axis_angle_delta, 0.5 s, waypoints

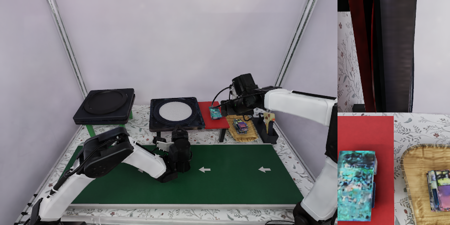R 442 -267 190, 69 3 -72, 5 -100 1, 79. L 364 -20 136, 100 7 1, -1 -2 100, 41. Camera -200 -4 667, 80 3 -60, 2 -100 -2

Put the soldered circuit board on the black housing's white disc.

right position: 0.1 3.6 -0.2; rotation: 0.29 -0.45 -0.84 2.3; gripper: 7.9
left position: 0.0 0.0 0.0; rotation: 0.78 0.21 -0.59 0.3; gripper: 4.2
